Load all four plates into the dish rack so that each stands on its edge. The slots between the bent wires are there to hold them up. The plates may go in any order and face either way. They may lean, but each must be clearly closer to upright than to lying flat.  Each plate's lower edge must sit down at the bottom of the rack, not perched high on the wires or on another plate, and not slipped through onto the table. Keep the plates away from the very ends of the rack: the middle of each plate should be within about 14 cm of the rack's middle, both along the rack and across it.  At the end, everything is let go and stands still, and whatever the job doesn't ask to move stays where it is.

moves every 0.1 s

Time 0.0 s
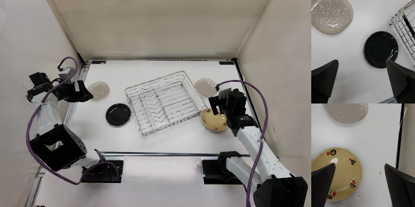C560 R594677356513553584590458513085 L412664361535564569594474477085

R500500501499501503460
R501501502498501506460
R503503507496503511468
R506502514496504515495
R509501524496505520500
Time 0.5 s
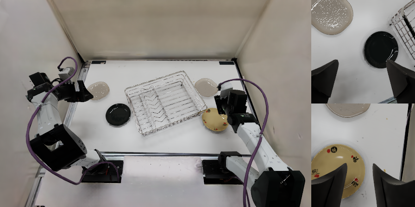C560 R595681356512559580593464513043 L412664361535564569594474477085

R509499532497505523500
R508500536497504526500
R506500539498504527500
R504500539498504527500
R504500540499504527500
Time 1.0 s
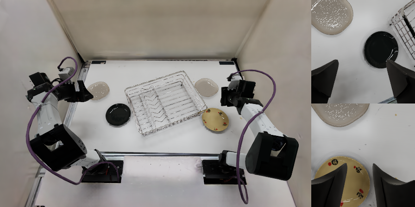C560 R601687366502570572600492505043 L412664361535564569594474477085

R504500539498504527500
R505500538498504527500
R506500537497504527500
R506501536496505527500
R506502534496505528500
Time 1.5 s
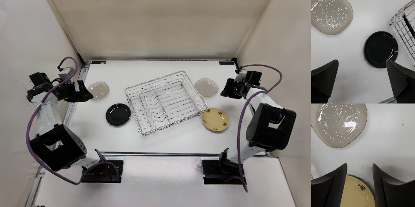C560 R606692381486573567597523495043 L412664361535564569594474477085

R506503532495505527500
R502499521497503521500
R500498519497503520500
R498496516497502519500
R501496519498502518500
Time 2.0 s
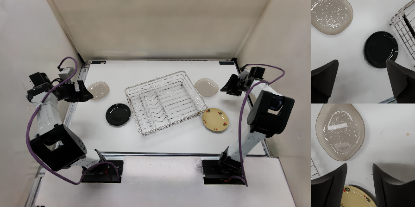C560 R609695390473573563589544487043 L412664361535564569594474477085

R501497514498502515500
R499498509498502514500
R498496509498502513500
R499495511499501513500
R500496512499502513500
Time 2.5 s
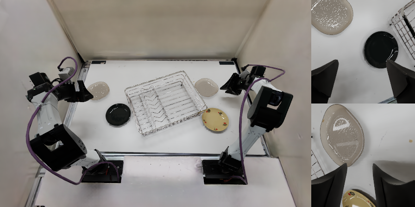C560 R609698393467572561583553483043 L412664361535564569594474477085

R500495508499501511500
R499496507499501511500
R498496507499501511500
R498495507500501510500
R498494505500501508500
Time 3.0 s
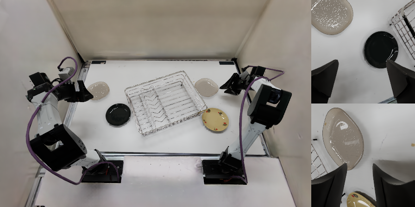C560 R609700395462570560577560479043 L412664361535564569594474477085

R499492503501500506500
R500490504501500505500
R500490504502500504500
R501491504502500504500
R501493503501500503500
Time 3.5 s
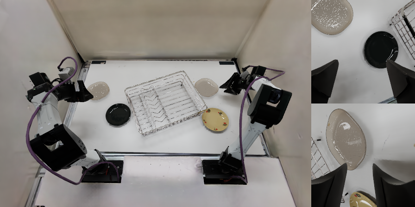C560 R609699396460569560575563479043 L412664361535564569594474477085

R500496501
R499498501
hold
hold
hold
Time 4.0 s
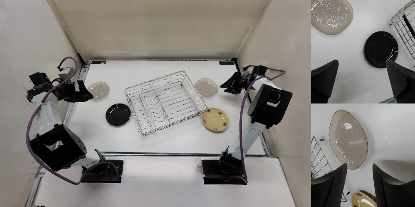C560 R609698396458568560574564478043 L412664361535564569594474477085

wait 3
R498503500
R497507500501502500500
R493513501500503500500
R491519502501504499500
R490520504500505499500
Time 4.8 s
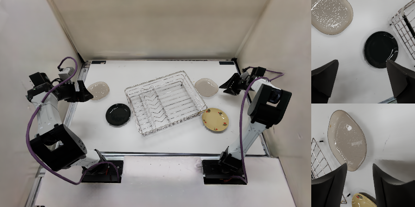C560 R608700396459567561572566476043 L412664361535564569594474477085

R490520508501506498500
R492517512501505497500
R495518512501505497500
R496520512500504497500
R496520511500503497500
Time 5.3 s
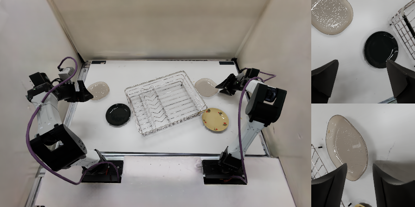C560 R604705400460567563571566474043 L412664361535564569594474477085

R498519509500503497490
R499518508500502497490
R502515508501502497484
R502513507501502496491
R502510507502501496485
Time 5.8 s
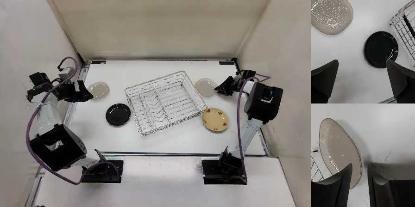C560 R604710401461568562570566472024 L412664361535564569594474477085

R502508507502501496491
R502508505501501496478
R502505505501501496484
R502505504501501496492
R502504504501501496500
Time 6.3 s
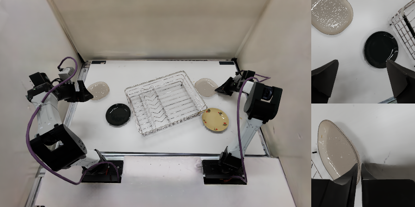C560 R604711402461567563570566472004 L412664361535564569594474477085

R502504504501501496500
R502504504501501496500
R502504503501501496497
R502504501501501497497
R502502500
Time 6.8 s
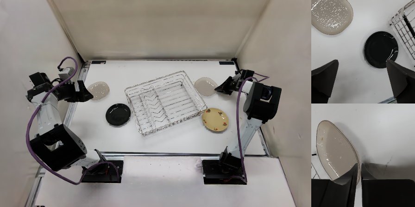C560 R603711403463567564571565473004 L412664361535564569594474477085

R502500498
R501492496
R500483496
R500471496
R500460496
R500461496
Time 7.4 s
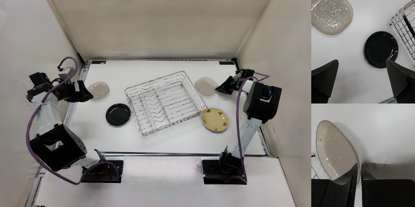C560 R604710403465570563572563470004 L412664361535564569594474477085

R499462498
R498464499503498501497
R497468499504498501497
R497469499504498501497
R497470499504497501497
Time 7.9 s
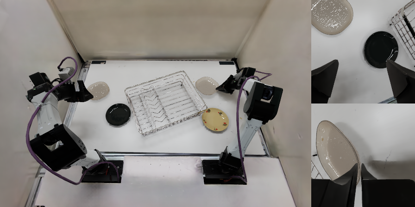C560 R605707402466571561572562468004 L412664361535564569594474477085

R497472500504497501497
R497477502504498501497
R497487501503498502497
R496498499
R498504498
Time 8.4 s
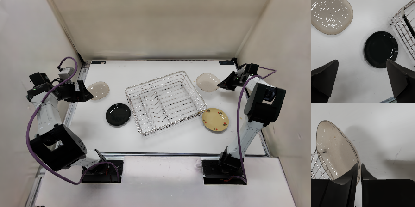C560 R604699403464568564572563473004 L412664361535564569594474477085

R498506499
R499506499
R500506500
R500506500
R500506500
R500506500
R501506500
R501506500
R501505500
R500505500
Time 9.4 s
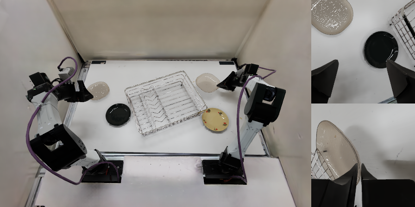C560 R603700403463568564572564473004 L412664361535564569594474477085

R500504500
hold
hold
hold
hold
R500493501502498499497 L500500500500498499460
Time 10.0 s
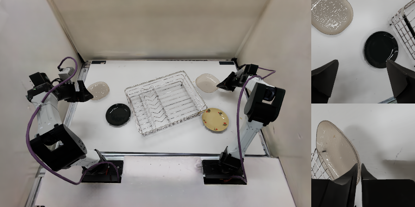C560 R603701403463568563572564473004 L412664361535564569594474477079

R500485501505496498497 L500501501500495498460
R496471502508493496497 L499503502500491496468
R493456503511490495497 L497503504501488496494
R493451504511490495497 L496499505502488497500
R488439505514489495497 L495498507503487497500
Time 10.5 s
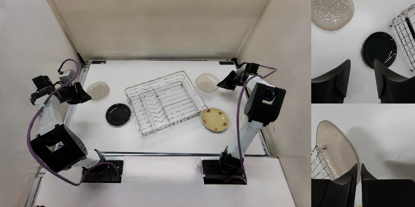C560 R603697404461566564575563481004 L412668361532564570594468486042

R482432505515487495497 L494499509503486497500
R476430503516486494497 L493502510503485496500
R480443501513489496497 L494499509503488498500
R475448499513488495497 L494498510504488498500
R472451497513488495497 L494499511504487498500
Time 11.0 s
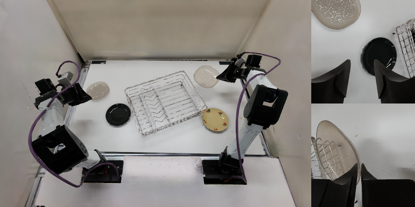C560 R597683406456559567580560499004 L411672362525563573593463500042

R469451498513487495497 L495501511504486497500
R460449497516486494497 L494503512503485497500
R456449497518485494497 L493502513504484496500
R459453496518486494497 L492500513504484497500
R457461495518486494497 L492500513505484497500
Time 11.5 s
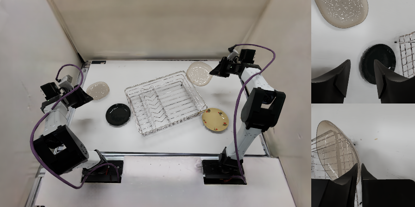C560 R583672406448552567581554521004 L410678364517563575589457516042

R456471494517487494497 L492499514505484497500
R455476493516488494497 L492499514505484497500
R453477494517488494497 L492498514505484497500
R454475495518488494497 L492498513505483497500
R456474496519489493497 L492499513505483497500
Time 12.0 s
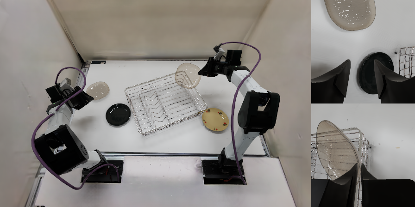C560 R564670404438547563578547542004 L409683366508563577582452531042

R471475498516493494497 L493496511505487499500
R471477498516494494497 L492494512505487499500
R470478498516494494497 L492494512505487499500
R464479497517493494497 L492497512505485498500
R472479498515495495497 L494497510504488498500
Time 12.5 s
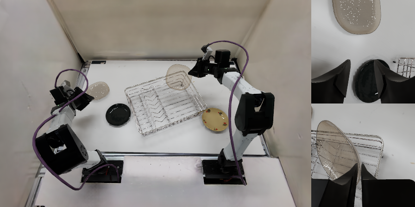C560 R551668403433542561574538555004 L408685367501563578576449541042

R470478497516495495497 L493498510504487498500
R470477498516495495497 L492498511504486498500
R465476498518494494497 L492501511504485497500
R472476498516495495497 L493500510504488498500
R470476498516494495497 L492500510504487497500
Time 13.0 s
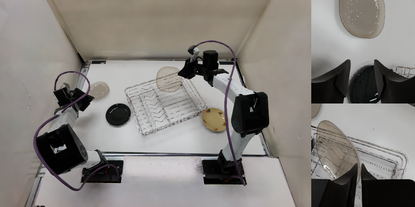C560 R534667400427539556567527569004 L407687369492563578567445551042

R470475500517494495497 L492502511503486497500
R465474500518493495497 L493504511503485496500
R459471501520491495497 L493506511502483496500
R455469502521490495497 L491506511503482495500
R461471506520492495497 L491504511503483496500
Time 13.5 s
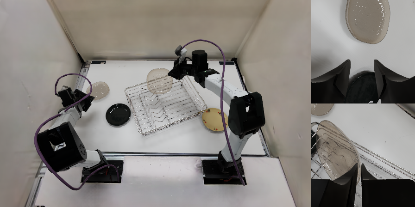C560 R518662396420534550556512582004 L406691370485564575555442561042

R464475507520491495497 L490505511503482495500
R468480507519492494497 L490504511503482496500
R472481507518492495497 L491504511503483496500
R475481506517492495497 L491504510503483496500
R480481505516493495497 L491503509504484497500
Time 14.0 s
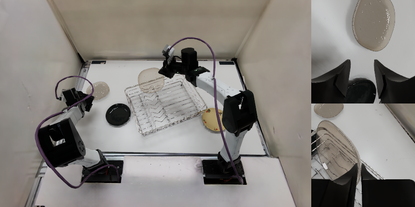C560 R506658397416530544545494589004 L405695372477566571540439569042

R484482504514493496497 L491502509504485497500
R486485502512494496497 L492501508503486498500
R490489501509495497497 L493499508503489499500
R490491500509494496497 L493499508503489499500
R491492499509492496497 L492499509503488498500
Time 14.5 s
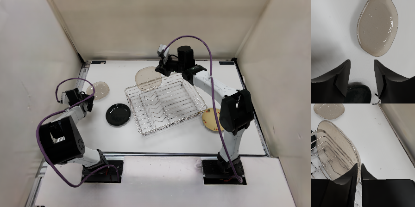C560 R501656397413529541537482591004 L404697372471567568529438573042

R490491499510491496497 L492500509503487498500
R492491498508493497497 L493499509503489499500
R493493497508493497497 L492497510504489499500
R495494497509492497497 L492496510504488499500
R496493498507494497497 L492495510504490500500
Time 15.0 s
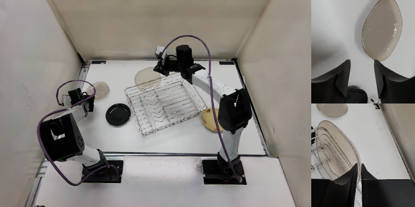C560 R499655397411529536528473592004 L404700373468570564518438576042

R497493499505496498497 L493493510504493501500
R498493500503498499497 L493491510504495502500
R498493500 L493490509504496502500
R498493500 L493490509504496502500
R499493500 L493490509504497503500
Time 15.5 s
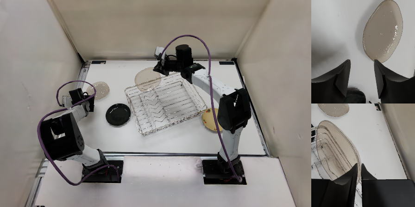C560 R499655397410529534525470592004 L404700373466570563515438577042

R499493500 L494490509504497503500
R499496500 L495491509504498502500
R499498499 L497492507503499501500
L498494505
L499497502
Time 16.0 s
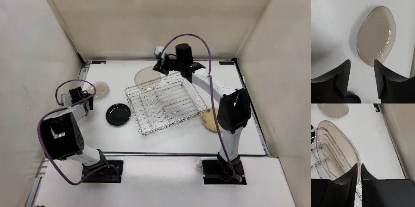C560 R499654397410529534525469592004 L402698375463567565515435575042

hold
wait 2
R500500499 L501504501
R499501498502500501497 L501508502
R498503496 L500512506
R497505494503499501497 L499515509
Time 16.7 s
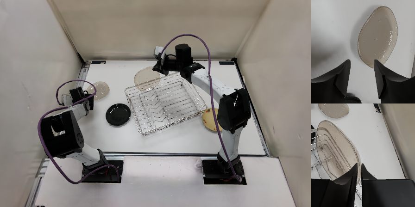C560 R498654396410528533524469592004 L402701376463568564514436576042

R498508492504499501497 L498514511
R499507492504499502497 L497511513
R501504494505499502497 L496507514
R502499495505500502497 L496505515503501501500
R503496495506500503497 L495506514
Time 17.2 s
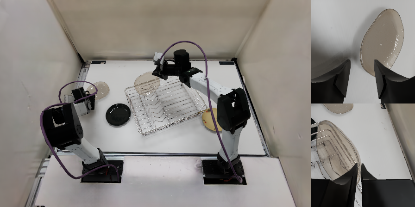C560 R497661395410529532523470592004 L401706380463568563514437576042

R503497494505500503497 L495506512
R504497492505500502497 L495507510501501501490
R504494492505500502497 L495507507501501501490
R504493492506500503497 L495507505501501501484
R504495491506500503497 L495507503501501501491
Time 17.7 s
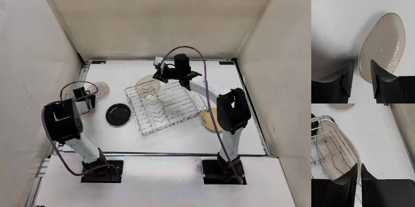C560 R498666393410529532523470593004 L399709383463567564514436575027

R504499491506500503497 L497506502501501500485
R504504491505500502497 L497505501500501500490
R503505492505500502497 L498505499500501500478
R503503493505500503497 L498503499500501500484
R503502493506500503497 L499502498500501500492
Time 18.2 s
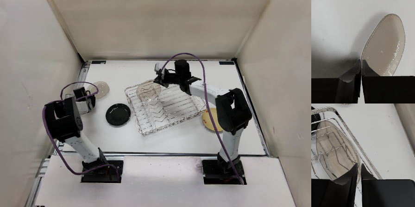C560 R499673390410529532522470593004 L399710384463566565515435574003

R503504493505501503497 L499504496
R503504493505501502497 L499502496
R503505494505501502497 L499500496
R503503494504501502497 L499492497
R503503495504501502497 L499485496
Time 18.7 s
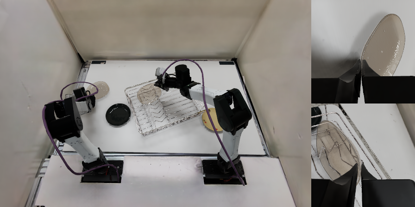C560 R500678389410528532522468592004 L399710384463566565514435574003

R503501496503501502497 L500483497
R502499497503501502497 L500479496
R502497498503501501497 L500477498
R502497498 L499475499
R503499497 L499475500
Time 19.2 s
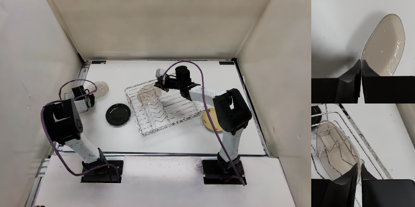C560 R500679388409527532523467592004 L399707383464568563514437576003

R503499497 L499476500
R503500497 L499477500
R503499498 L499476500
R503499498 L499478500
R503499498 L499481500
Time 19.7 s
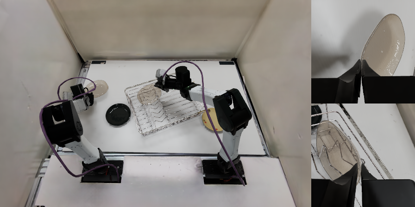C560 R500679388409527532523467592004 L399704383464569563513437576003

R503499498 L499483501
R502498498 L499485501
R502497499 L499485501502502501498
R502497499 L499484501503502501498
R501496499 L499485502503502501498
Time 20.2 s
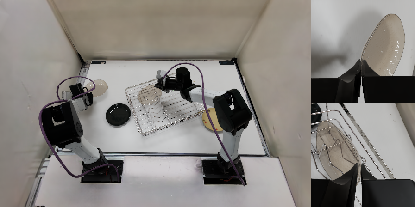C560 R500680387409527533523466591004 L398702383463568563514437576003

R500496500 L499489502
R500496500 L501496501
R500497500 L502502500
R500498500 L502504499
L501503499
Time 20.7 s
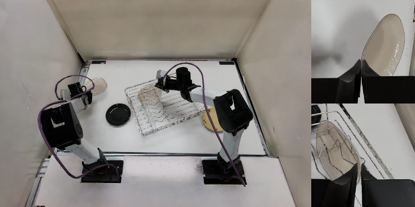C560 R500679387409526534524465591004 L398699384464566565515435575003

L500503499
L500503499
L500503499
L500503499
L500503499
L500503499
L500503499
L500503499
L500503499
L500503499
L500503499
L500503499
L500503499
L500502499
R500500500499500500521 L502497499500501502498
R500500500499500500521 L504491499500503504498
R500500501500500500518 L513481498501507507498
